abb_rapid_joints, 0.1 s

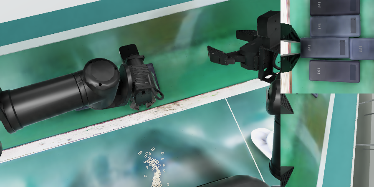R joints 5 -13 -21 -138 12 74 49, 479 -345 122, 77 21 -60, 25 -97 -2, 108. L joints -80 17 -102 -93 163 10 76, 376 -60 16, -4 0 -100, -2 -100 0, 25. Camera 150 12 743, 34 -10 -93, -28 -96 0
T_ROB_R: MoveAbsJ [4.5,-13.2,-21.2,-137.9,12.1,74.2,48.7], vmax, fine, tool0;
T_ROB_R: g_MoveTo 107.8;
T_ROB_L: MoveAbsJ [-80.4,17.0,-101.7,-93.5,163.0,9.9,75.6], vmax, fine, tool0;
T_ROB_L: g_MoveTo 25.4;

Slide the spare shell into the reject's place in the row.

T_ROB_L: MoveAbsJ [-80.7,16.4,-101.6,-91.3,163.3,11.5,75.1], vmax, fine, tool0;
T_ROB_L: g_MoveTo 24.3;
